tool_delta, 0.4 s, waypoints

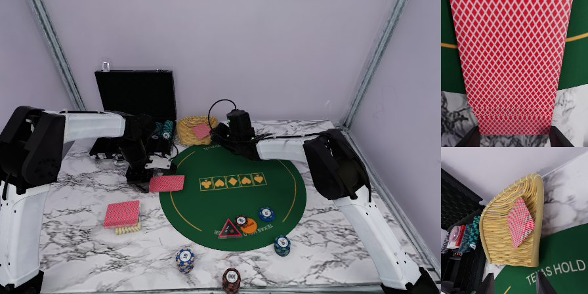R -10 559 726, -49 40 77, 72 68 11, 35. L -236 626 543, 11 99 0, 2 0 -100, 61. Camera 637, 1 65 76, 100 -1 0

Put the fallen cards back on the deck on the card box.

R500500500500500500501 L476502496500496500497
